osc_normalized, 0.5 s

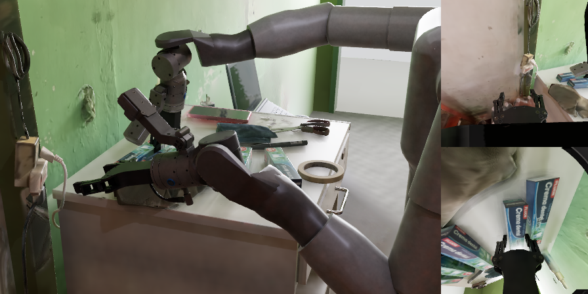R 615 -169 27, 18 -23 -95, 96 -17 23, 52. L 570 226 146, 94 -13 -30, -14 -99 0, 72. Camera 76 1012 572, 30 -88 -38, -94 -33 0

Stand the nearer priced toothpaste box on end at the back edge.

[0.005, -0.004, -0.015, -0.001, 0.001, 0.002, -0.43, 0.000, 0.000, 0.000, 0.000, 0.000, 0.000, -1.00]
